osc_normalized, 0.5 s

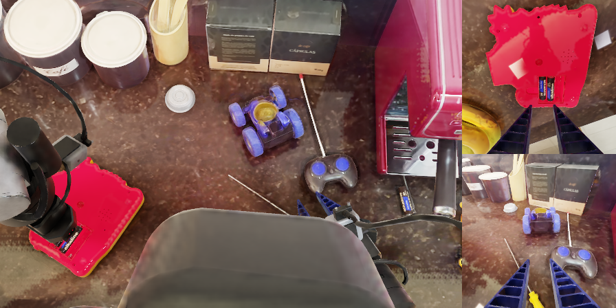R 305 -121 69, 83 44 -34, 47 -88 0, 31. L 232 276 78, 0 0 -100, -47 -88 0, 32. Camera 61 -13 931, 34 2 -94, 7 -100 0

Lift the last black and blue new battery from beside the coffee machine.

[0.046, -0.399, -0.095, -0.043, -0.034, -0.177, 0.39, 0.003, 0.004, 0.001, 0.003, 0.000, 0.006, 0.38]
